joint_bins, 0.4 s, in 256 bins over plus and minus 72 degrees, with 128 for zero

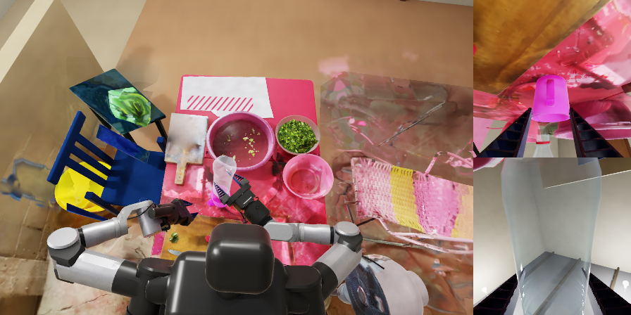R joints -50 -55 76 -127 58 41 -152, 398 54 310, 68 73 -1, -73 67 14, 73. L joints -32 93 -55 -136 58 31 -104, 309 183 132, 33 -41 -85, 79 62 1, 48. Camera 15 -11 1331, 43 1 -90, 5 -100 1

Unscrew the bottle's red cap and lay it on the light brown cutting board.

111 130 144 133 130 138 129 124 128 128 128 128 128 128 128 118
